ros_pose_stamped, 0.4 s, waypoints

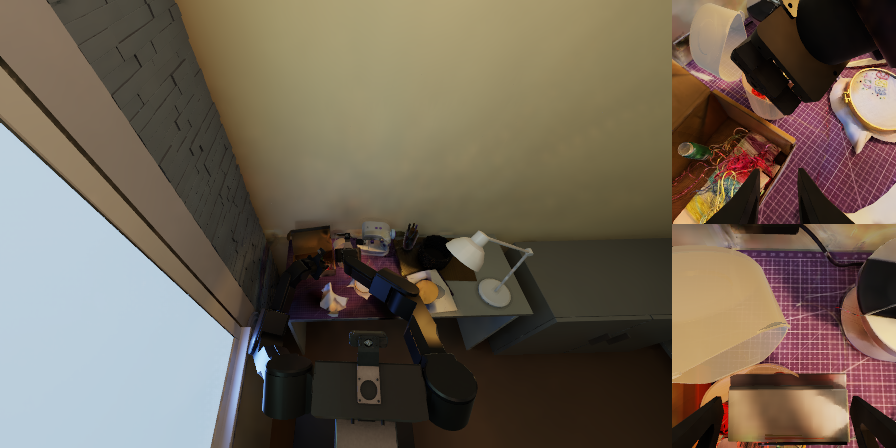R 628 45 70, 56 4 -83, 8 -100 1, 78. L 529 150 130, 51 -57 -64, -74 -67 0, 23. Camera -95 61 1216, 63 3 -78, 3 -100 -2
right_pose: {position: {x: 0.6278, y: 0.0445, z: 0.0704}, orientation: {x: -0.955, y: -0.038, z: -0.294, w: 0.007}}
right_gripper: {position: 0.0780}
left_pose: {position: {x: 0.5290, y: 0.1498, z: 0.1299}, orientation: {x: 0.828, y: -0.368, z: 0.387, w: 0.171}}
left_gripper: {position: 0.0231}

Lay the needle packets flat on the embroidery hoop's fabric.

right_pose: {position: {x: 0.6275, y: 0.0444, z: 0.0690}, orientation: {x: -0.955, y: -0.038, z: -0.293, w: 0.007}}
right_gripper: {position: 0.0688}
left_pose: {position: {x: 0.5291, y: 0.1496, z: 0.1300}, orientation: {x: 0.828, y: -0.368, z: 0.387, w: 0.171}}
left_gripper: {position: 0.0230}
